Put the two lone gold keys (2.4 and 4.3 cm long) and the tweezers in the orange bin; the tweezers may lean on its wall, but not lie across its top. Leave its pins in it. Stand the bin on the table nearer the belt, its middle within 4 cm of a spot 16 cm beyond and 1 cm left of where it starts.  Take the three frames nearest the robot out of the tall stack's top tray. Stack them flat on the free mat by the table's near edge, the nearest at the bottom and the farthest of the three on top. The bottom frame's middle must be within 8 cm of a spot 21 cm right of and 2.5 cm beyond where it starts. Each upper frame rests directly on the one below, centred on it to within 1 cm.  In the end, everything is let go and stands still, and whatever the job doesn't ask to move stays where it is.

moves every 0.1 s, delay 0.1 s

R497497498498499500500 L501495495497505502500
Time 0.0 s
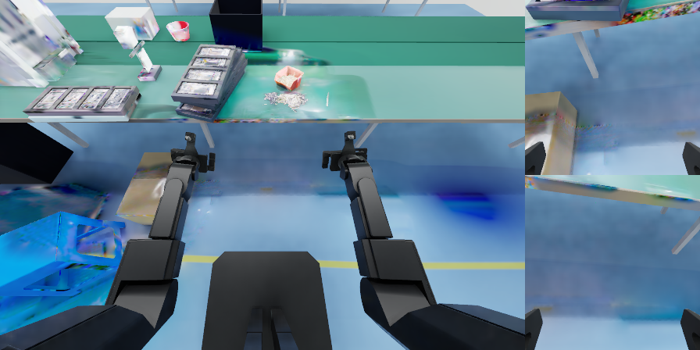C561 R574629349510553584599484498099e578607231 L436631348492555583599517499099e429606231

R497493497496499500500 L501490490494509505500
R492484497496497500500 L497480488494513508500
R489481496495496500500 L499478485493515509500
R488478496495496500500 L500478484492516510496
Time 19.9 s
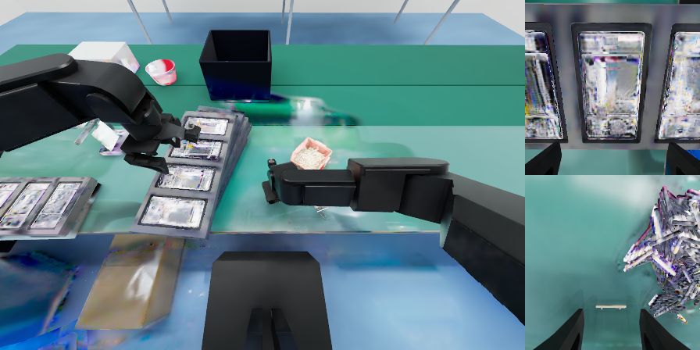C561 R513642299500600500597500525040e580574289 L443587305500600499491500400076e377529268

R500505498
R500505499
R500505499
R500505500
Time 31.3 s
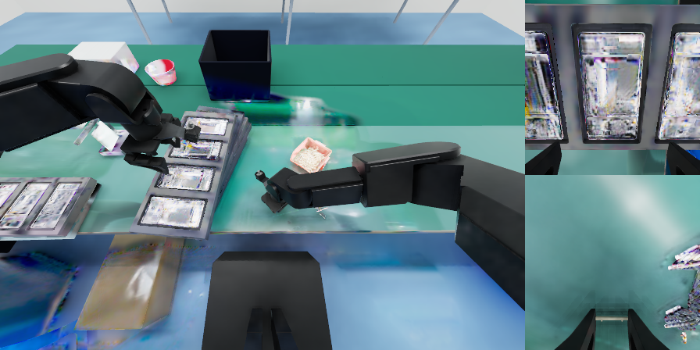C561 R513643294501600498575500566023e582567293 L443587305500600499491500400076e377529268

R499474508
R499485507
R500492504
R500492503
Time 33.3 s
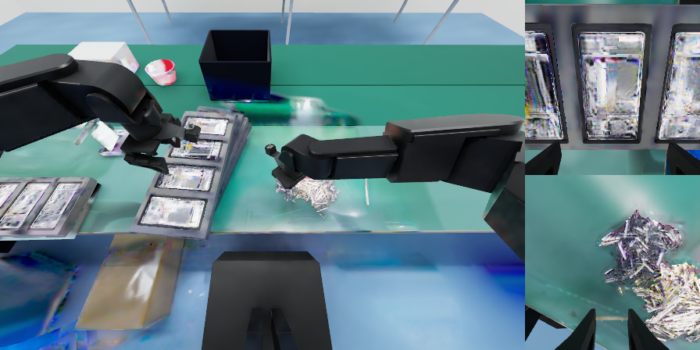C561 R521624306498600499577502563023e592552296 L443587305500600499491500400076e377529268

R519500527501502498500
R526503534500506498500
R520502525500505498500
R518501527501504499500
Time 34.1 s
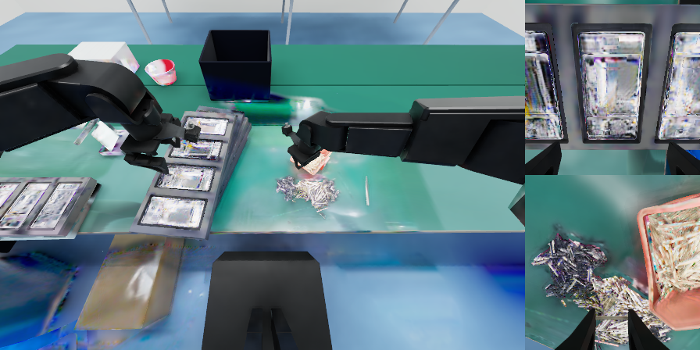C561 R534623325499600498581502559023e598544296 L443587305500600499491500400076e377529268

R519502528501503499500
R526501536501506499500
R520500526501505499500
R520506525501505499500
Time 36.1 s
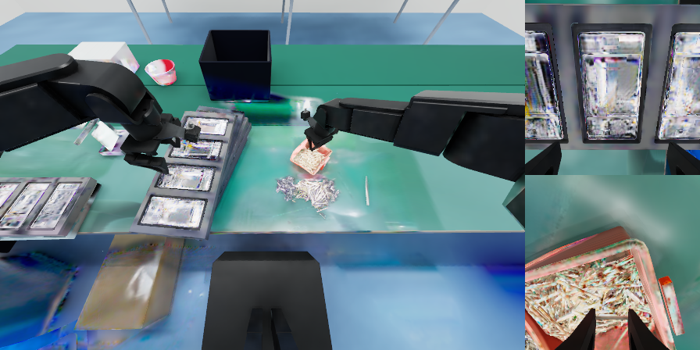C561 R551631348499600501587500550023e597544297 L443587305500600499491500400076e377529268

R494511494
R494511494
R496508495
R499504498
hold
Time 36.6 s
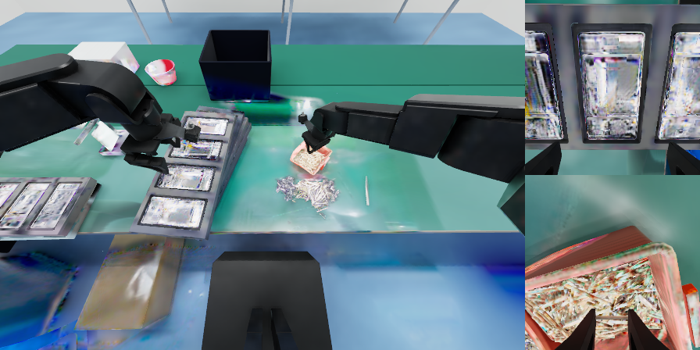C561 R549633347500600500586500551023e595546297 L443587305500600499491500400076e377529268

hold
hold
hold
R500500499500500500514
R500500499500500500514
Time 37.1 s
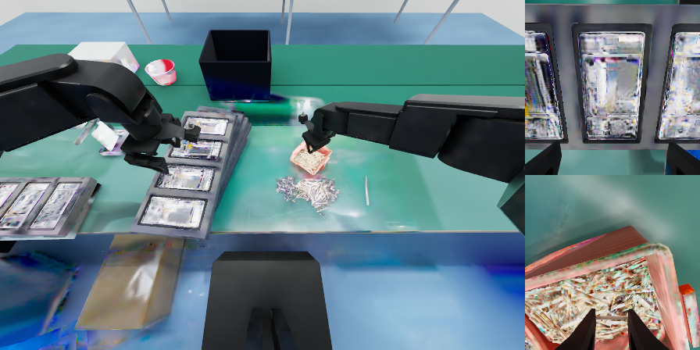C561 R549633347500600500586500551025e595546297 L443587305500600499491500400076e377529268

R500500499500500500509
hold
hold
hold
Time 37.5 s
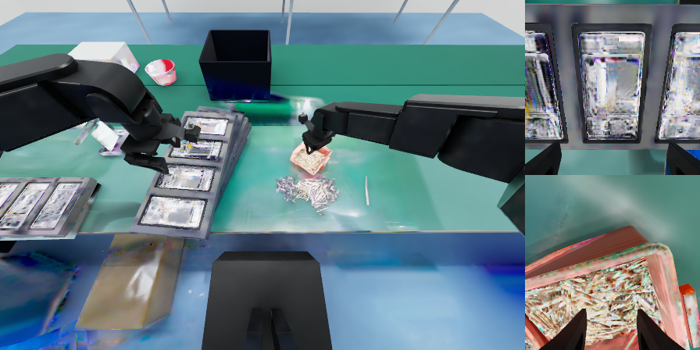C561 R549633347500600500586500551035e596546297 L443587305500600499491500400076e377529268

R500483499
R501466498
R499467485501500502506
R506474479503503502506
R506483468501503501500
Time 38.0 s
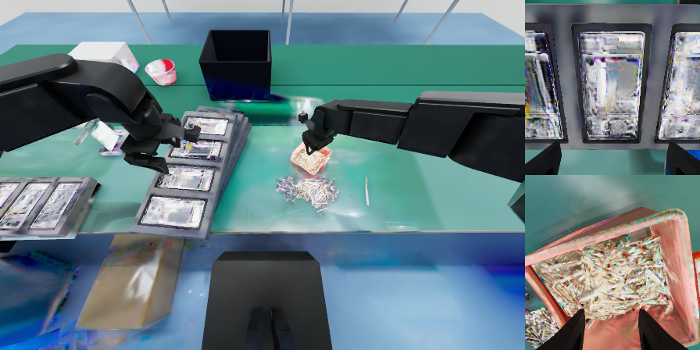C561 R548628343501600499586500551038e598544296 L443587305500600499491500400076e377529268

R501490463500502501507
R499494462500501502506
R503500459499502501500
R505501471
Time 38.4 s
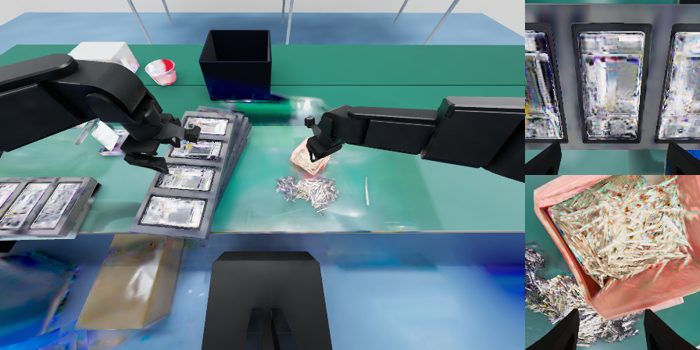C561 R550624329501600500590499545046e607542291 L443587305500600499491500400076e377529268

R503499472500501501515
R504498469501503501515
R505501458499502501508
R504501471
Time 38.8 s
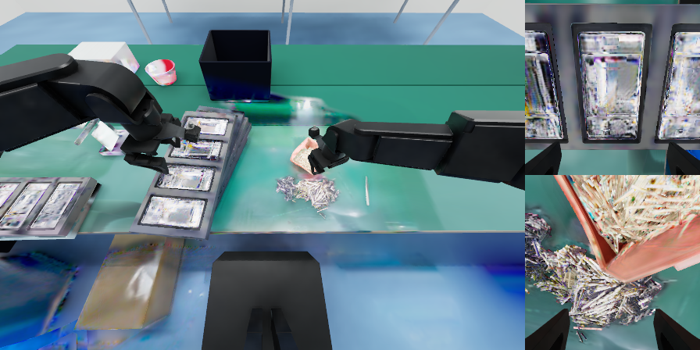C561 R551625317500600501591499541060e612545286 L443587305500600499491500400076e377529268

R502500472499501501500e511509486
R505499470500504500500e512511484
R505503457498504501500
R503500472
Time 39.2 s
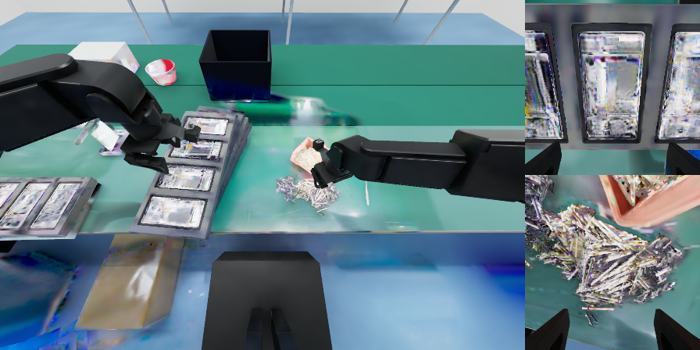C561 R552626306501600501593499537060e615549282 L443587305500600499491500400076e377529268

R502509479499500501500
R504517482
R507522477498502500500
R506518480
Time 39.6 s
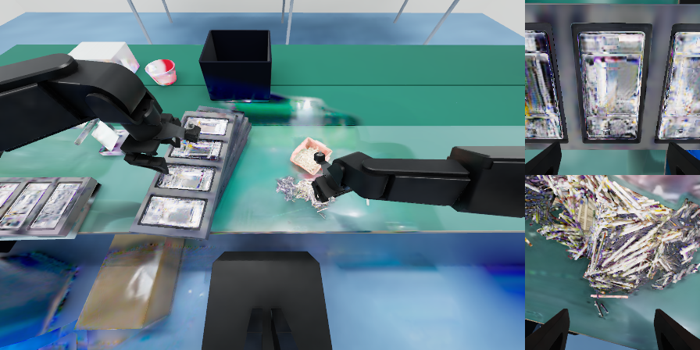C561 R551631297499600500593501536060e617553278 L443587305500600499491500400076e377529268

R507508491
R505507496
R505509499
R506511497
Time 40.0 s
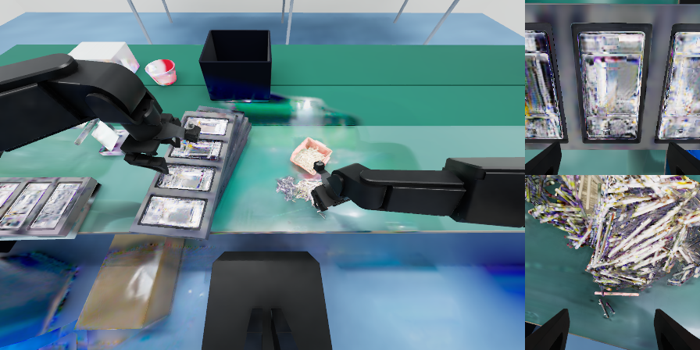C561 R551635293498600500593502536060e617556276 L443587305500600499491500400076e377529268

R506510498
R505509499
R504509499
R504509499
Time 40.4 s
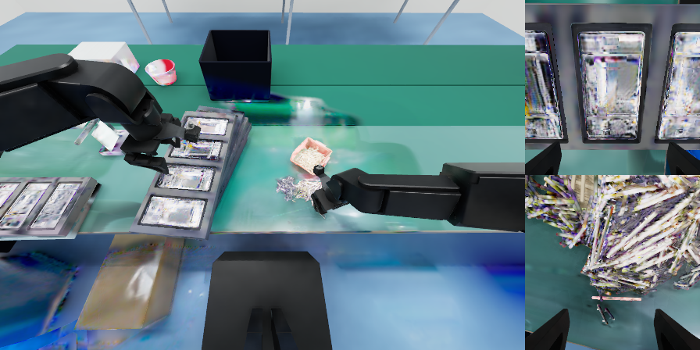C561 R552639292499600500593501535060e617558275 L443587305500600499491500400076e377529268

R504508500
R504506500
R502503500
hold
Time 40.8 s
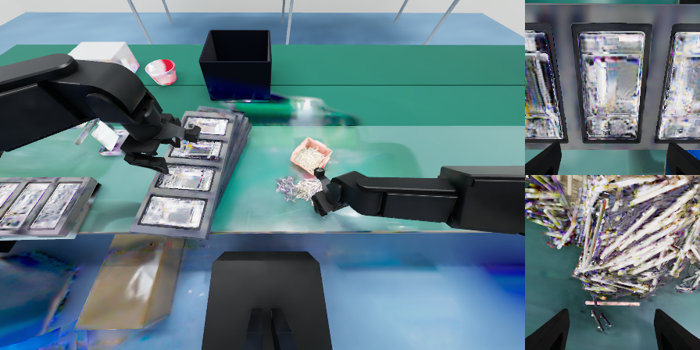C561 R553641291499600500594501535060e617559274 L443587305500600499491500400076e377529268

hold
R501500502
R501500502
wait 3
R500502500501501500500
R501504498
R500506496
R500506495
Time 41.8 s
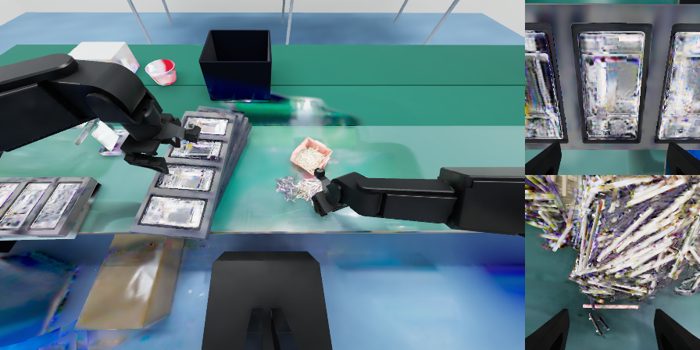C561 R554642291499600500594500534060e617560274 L443587305500600499491500400076e377529268

R500506498
R499506498
R499507499
R499507499
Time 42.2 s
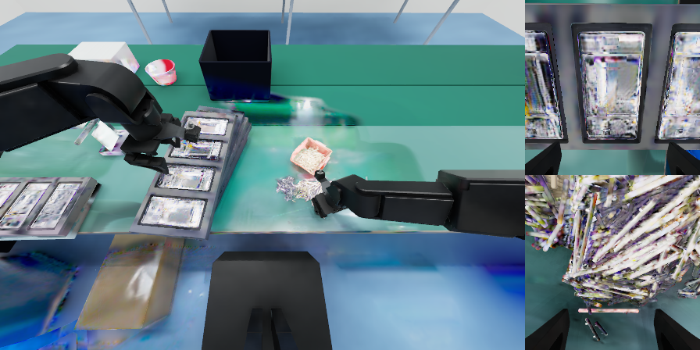C561 R554644291500600501594500534060e617561273 L443587305500600499491500400076e377529268

R499505499
R499502498
R499502498
R499502498
R499502498
R499502498
R499502498
R499502498
R499502498
R499501498
R499501498499501500495
R499501498499500500495
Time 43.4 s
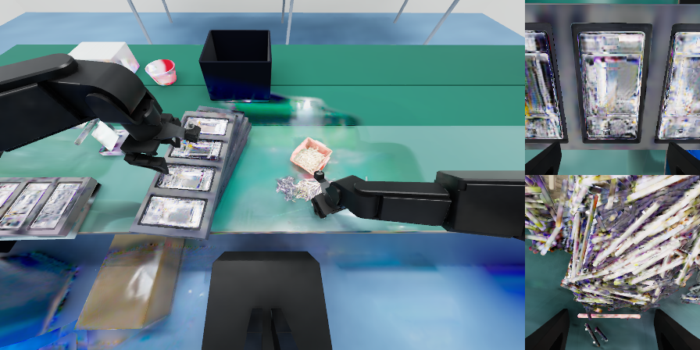C561 R554645291500600501594500534060e616561273 L443587305500600499491500400076e377529268

R498501498499500500494
R499501498500500500494
R499501498500500500494
R499501498499500500494
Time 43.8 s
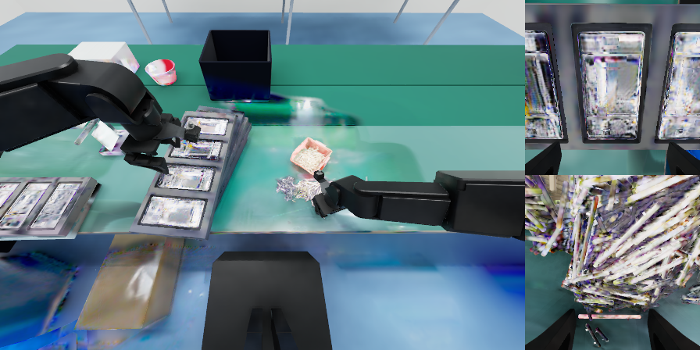C561 R554645291500600501594500534051e616561273 L443587305500600499491500400076e377529268

R499501498499500500494
R499501499500500500494
R500501499500500500494
R500501498499500500494
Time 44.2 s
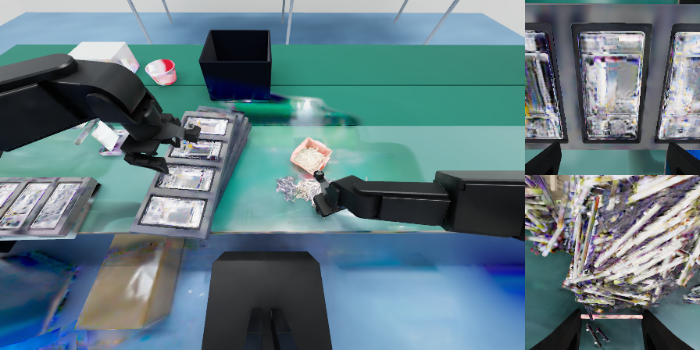C561 R554645291500600501594500534042e616561273 L443587305500600499491500400076e377529268

R500501498499500500494
R500501499500500500495
R500501499500500500507
R500490498
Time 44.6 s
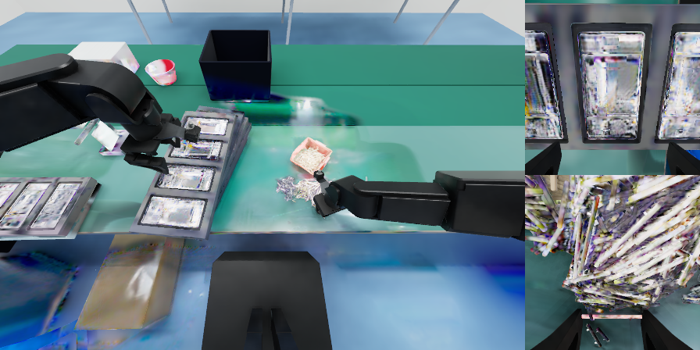C561 R554645291500600501594500534042e616561273 L443587305500600499491500400076e377529268

R500478498
R499469501
R499466505
R505475511504500500500
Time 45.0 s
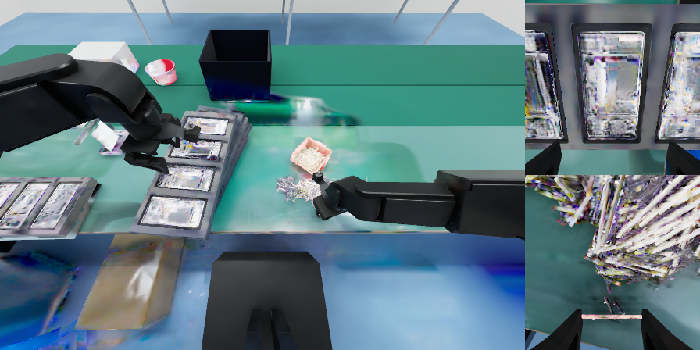C561 R552640287500600496594502534042e616561274 L443587305500600499491500400076e377529268

R505486509503500500500
R505493506
R505493507
R505493507
R505493507
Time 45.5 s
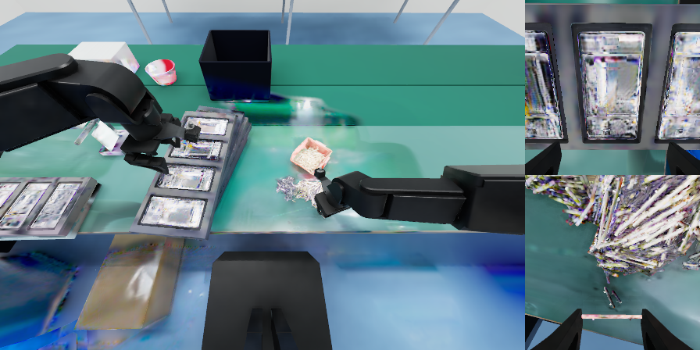C561 R552637288499600498594501534042e617558274 L443587305500600499491500400076e377529268

R504494506
R502497503
R501498501
hold
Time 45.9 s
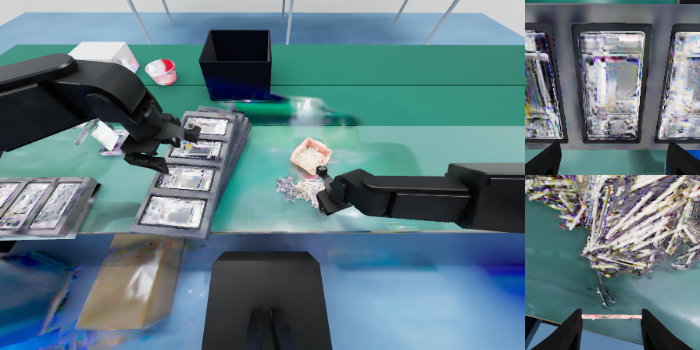C561 R553636289500600499594501534042e618557274 L443587305500600499491500400076e377529268

hold
hold
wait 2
R499490511500502500500
R498479520500504500500
